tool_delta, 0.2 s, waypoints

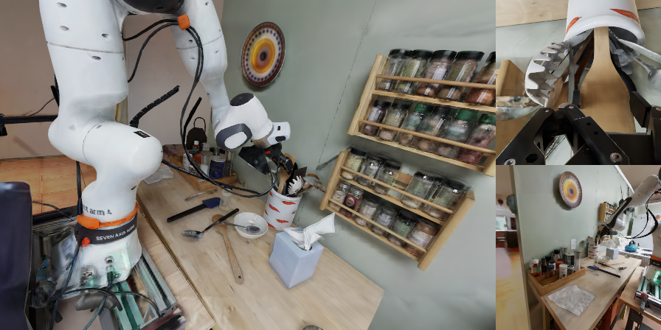R 203 281 729, 62 69 38, -52 1 85, 60. Camera 568, 7 37 92, 98 -20 0

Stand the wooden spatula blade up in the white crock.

R518504513500496501461
